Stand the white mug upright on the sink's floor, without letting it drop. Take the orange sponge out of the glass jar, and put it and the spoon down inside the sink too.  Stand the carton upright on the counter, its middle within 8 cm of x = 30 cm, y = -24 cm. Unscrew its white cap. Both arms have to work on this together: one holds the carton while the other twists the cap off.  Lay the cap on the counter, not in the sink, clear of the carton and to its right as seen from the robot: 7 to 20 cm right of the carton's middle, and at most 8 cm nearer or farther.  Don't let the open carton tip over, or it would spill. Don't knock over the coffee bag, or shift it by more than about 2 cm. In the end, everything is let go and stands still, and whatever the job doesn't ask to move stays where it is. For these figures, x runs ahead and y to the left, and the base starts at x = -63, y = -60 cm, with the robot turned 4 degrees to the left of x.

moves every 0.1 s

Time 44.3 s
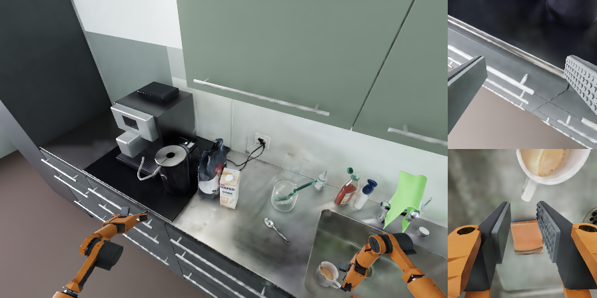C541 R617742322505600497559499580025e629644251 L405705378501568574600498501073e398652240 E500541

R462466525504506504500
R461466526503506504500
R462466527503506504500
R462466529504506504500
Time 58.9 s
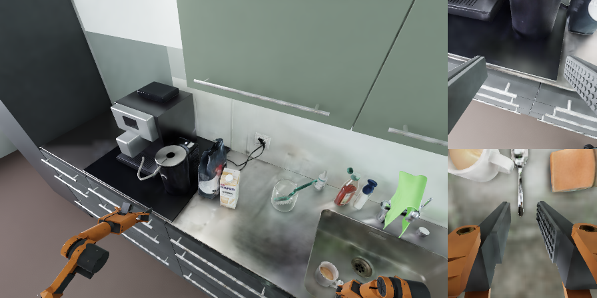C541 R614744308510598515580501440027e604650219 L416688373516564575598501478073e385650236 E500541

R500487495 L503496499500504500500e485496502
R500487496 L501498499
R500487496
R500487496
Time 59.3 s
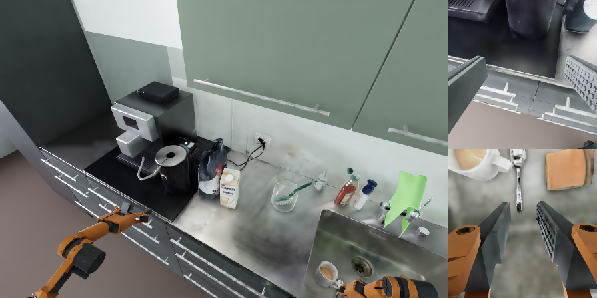C541 R614739307510598515580501440027e604649217 L416687372518564575597501476073e382649236 E500541

R500486495
R500486495
R501487496
R501487496
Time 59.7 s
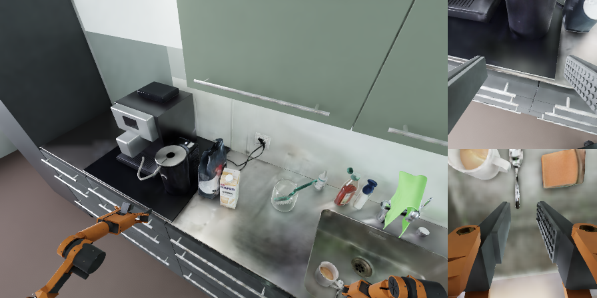C541 R614732305510598515580501440027e605649215 L416687372518564575597501476073e382649236 E500541

R500487496
R500487496
R500487496
R500486496 Le494498501
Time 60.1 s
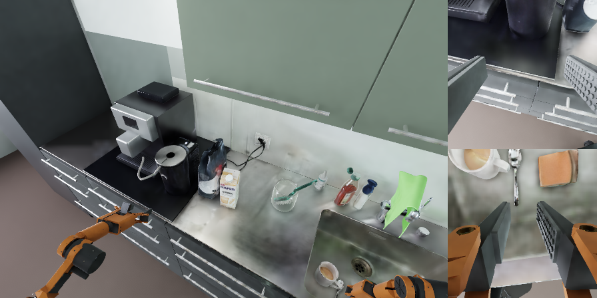C541 R614727303510598515580501440027e606648214 L417687372518564575597501475073e382649236 E500541

R500486496 Le493498501
R500487496
R500487495
R500487496
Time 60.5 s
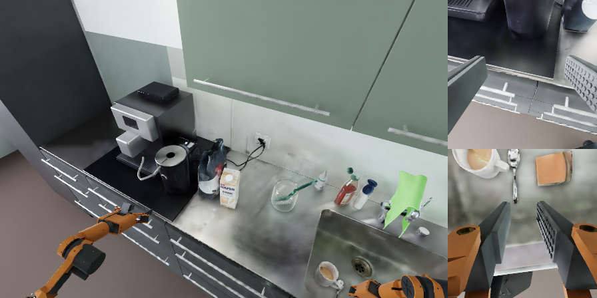C541 R614721301510598515580501440027e606648212 L417687372519564575597501475073e380649237 E500541

R500487496
R500492498
R500493498
R500491497
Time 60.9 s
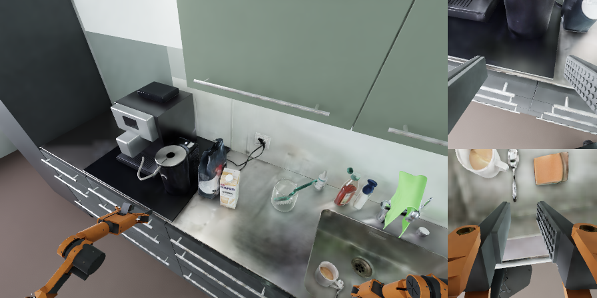C541 R614717300510598515580501440027e607648212 L417687372519564575597501475073e380649237 E500541

R500490497
R500491497
R500492497
R500492497 Le494498501
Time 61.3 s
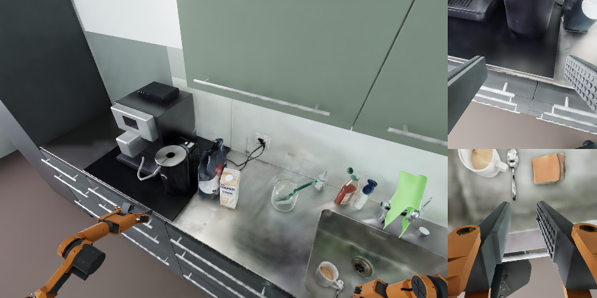C541 R614713299510598515580501440027e608647211 L417687372519564575597501475073e380649237 E500541

R500493498 Le493498501
R500494499
R500495499
R500495498
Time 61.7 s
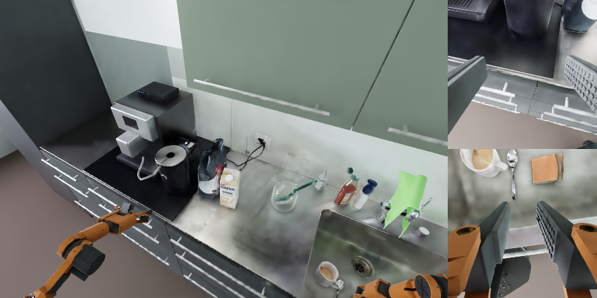C541 R614711298510598515580501440027e608647211 L417687372519564575597501475073e379649237 E500541

R500496499
R500497499
R500496499
R500496499
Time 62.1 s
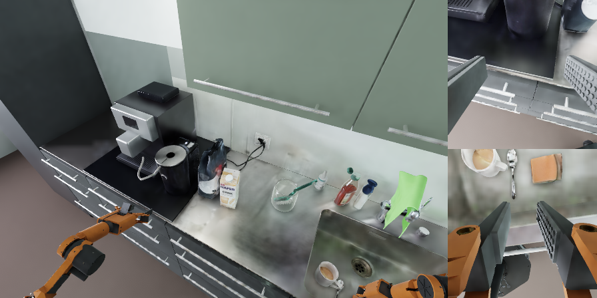C541 R614709298510598515580501440027e608647211 L417687372519564575597501475073e379649237 E500541

R500496499
R500496498
R500496498
R501495499 Le494498501
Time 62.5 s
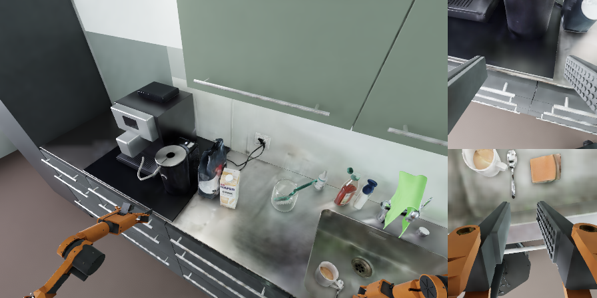C541 R614708297510598515580501440027e608647211 L417687372519564575597501475073e378648237 E500541

R500495499 Le493498501
R500496499
R500498499e506498499
Re506498499
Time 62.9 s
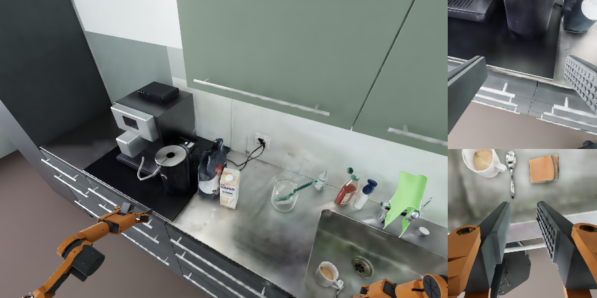C541 R614706297510598515580501440027e610647211 L417687372519564575597501475073e377648237 E500541

hold
hold
hold
L511502505e507502506
L541506518499502497500e520505525
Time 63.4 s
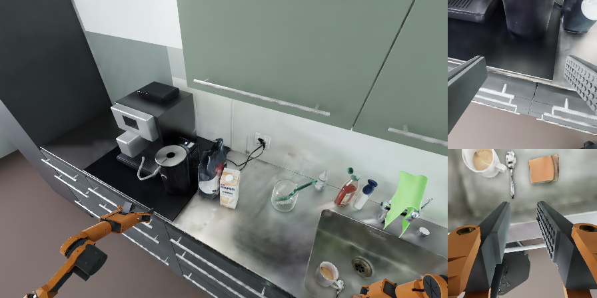C541 R614706297510598515580501440027e610647211 L420688374519564574597501475073e380648242 E500541

L579504533498505495500e536506549
L612493544499508496500e550501569
L631476548502511499500e559491581
L634460544505513502500e561480581
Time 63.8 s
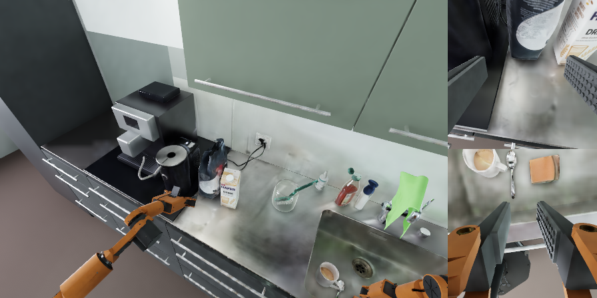C541 R614706297510598515580501440027e610647211 L460687389529564571594496465073e397648264 E500541

L620451536507513504500e557471573
L593452526507510505500e546470557
L556467515505506504500e529478535
L522485506503503502500e511491513
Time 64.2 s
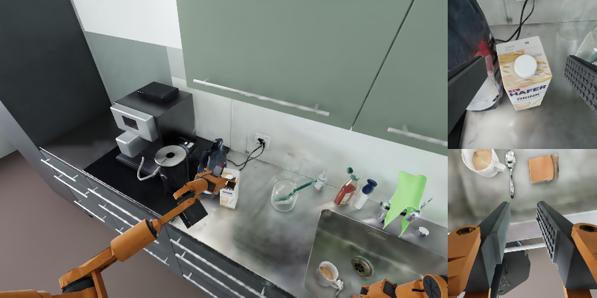C541 R614706296510598515580501440027e610647211 L501668400537560571587505451073e416638288 E500541

L504497501
hold
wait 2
L501504504500499500475
L502507507500499500475
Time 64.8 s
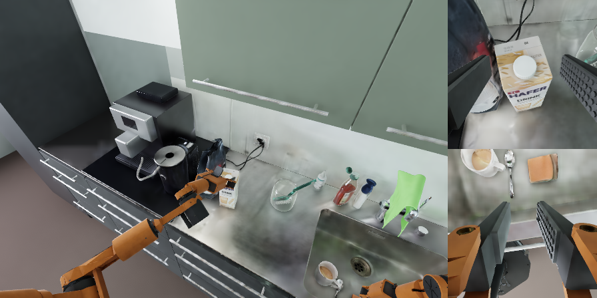C541 R614706297510598515580501440027e610647211 L501670401536560572587506452057e417637289 E500541

L502507508500500500482
L503505507e499494509
L502505506e498494509
L502504506
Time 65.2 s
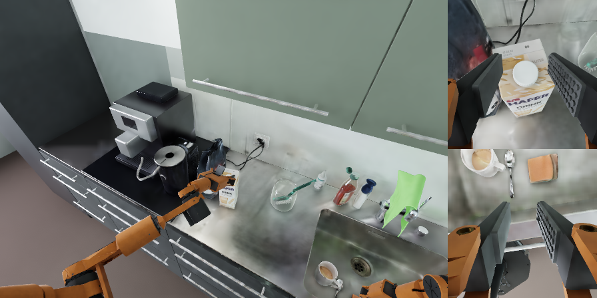C541 R614706297510598515580501440027e610647211 L502672404536559572587506452046e417635291 E500541

L502505505
L501505504
L501504503
L501503503
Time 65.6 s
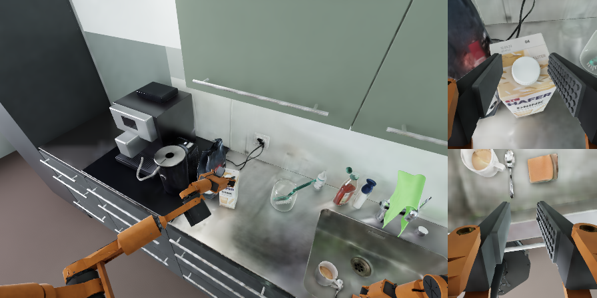C541 R614706297510598515580501440027e610647211 L503675405536560572587506451046e418635292 E500541

L501503503
L501503502
L500504501e498497504
L500504501e497497505
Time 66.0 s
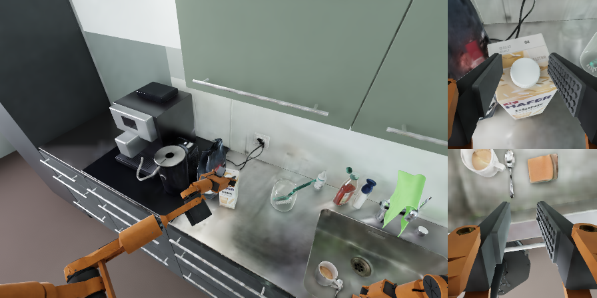C541 R614706297510598515580501440027e610647211 L503676406536560572587505452046e418634292 E500541

L501503501
L500504501
L501504501
L501504501
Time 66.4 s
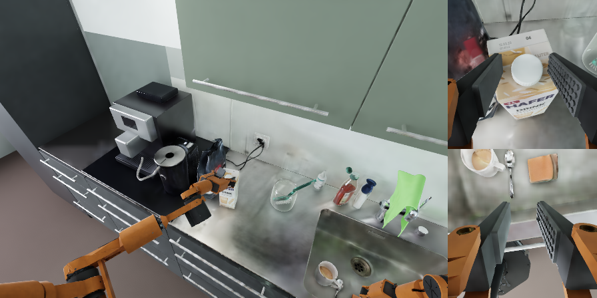C541 R614706297510598515580501440027e610647211 L503678406536560572587505452047e418634293 E500541

L500504501
L500504502
L501503501
L501501500499500500460
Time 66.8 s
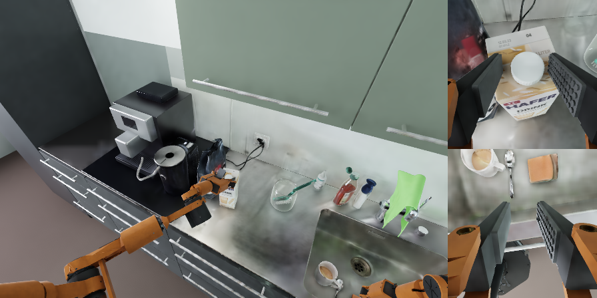C541 R614706297510598515580501440027e610647211 L504678407536559572587506451041e418634293 E500541

L500500500500499500460
L499500501500499500464
L500501500500500500470e498499502
L500501500500500500470
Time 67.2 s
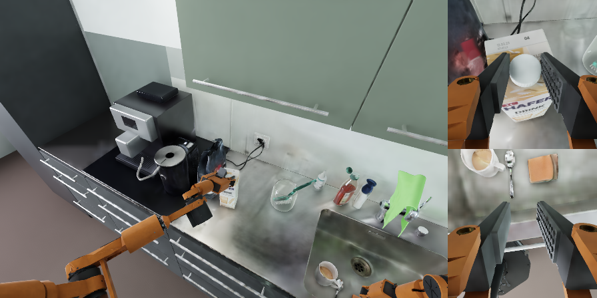C541 R614706297510598515580501440027e610647211 L504678407536559572588505452031e418634293 E500541

L499500500500500500470
hold
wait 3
L500488500
L500476500
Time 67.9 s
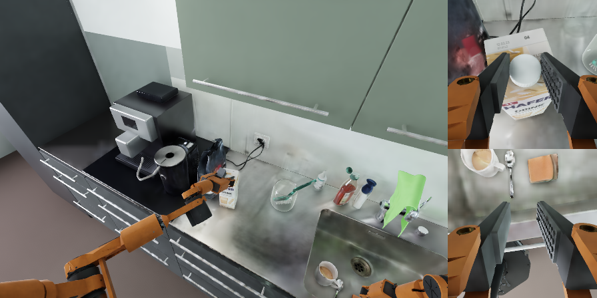C541 R614706297510598515580501440027e610647211 L503678406535561571588504453031e418634294 E500541

L500484500
L500494501
L502497501
L502498501
